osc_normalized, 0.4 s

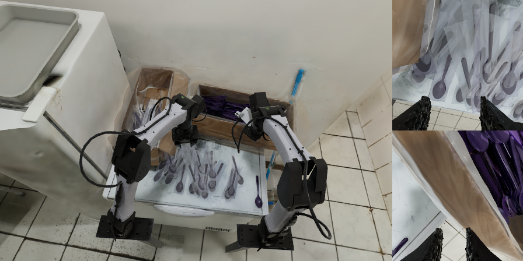R 390 -236 192, 32 -15 -94, 64 -69 33, 23. L 322 59 167, -10 -1 -99, 18 -98 -1, 43. Camera -97 2 984, 52 2 -86, 6 -100 1

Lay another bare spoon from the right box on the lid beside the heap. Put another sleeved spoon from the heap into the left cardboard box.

[0.286, 0.037, 0.044, -0.060, -0.046, 0.168, 0.50, -0.100, -0.204, -0.107, -0.016, 0.015, 0.007, 0.08]
